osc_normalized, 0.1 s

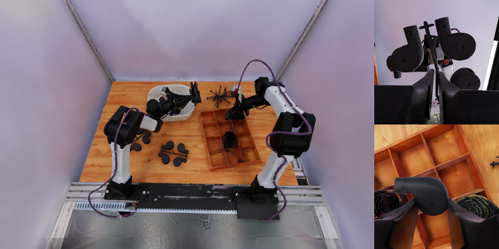R 378 -214 138, 8 76 -64, 97 -20 -11, 40. L 429 12 212, 56 -80 22, 5 29 96, 4. Camera -110 -2 853, 51 3 -86, 2 -100 -2

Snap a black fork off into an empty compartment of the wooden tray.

[0.007, -0.046, -0.013, -0.049, -0.009, 0.007, 1.00, 0.000, 0.000, 0.000, 0.000, 0.000, 0.000, 1.00]
